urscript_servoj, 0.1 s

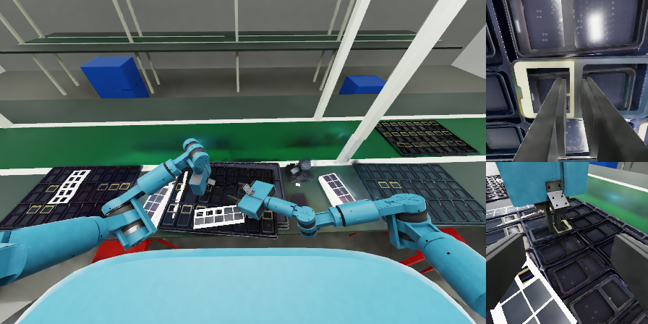R joints 146 -72 -18 101 -26 -37 -89, 439 27 159, 53 76 -37, 82 -57 0, 67. L joints -124 -95 143 -81 -25 104 42, 505 182 65, 0 -1 -100, -99 14 0, 11. Torso joints 417. Base. Head 0 48. Camera 63 2 770, 66 -1 -75, -1 -100 0
servoj([2.5471, -1.2515, -0.3059, 1.7657, -0.4572, -0.6486, -1.5555]) # right
rq_move(17) # right
servoj([-2.1613, -1.6500, 2.4966, -1.4177, -0.4334, 1.8225, 0.7345]) # left
rq_move(217) # left
set_torso([0.417])
set_base([0.000, 0.000, 0.0000])
set_head([0.0001, 0.8378])

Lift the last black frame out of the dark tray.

rq_move(13) # right
servoj([-2.1664, -1.6764, 2.4934, -1.4007, -0.4310, 1.8346, 0.6927]) # left
rq_move(233) # left
set_head([0.0000, 0.8355])
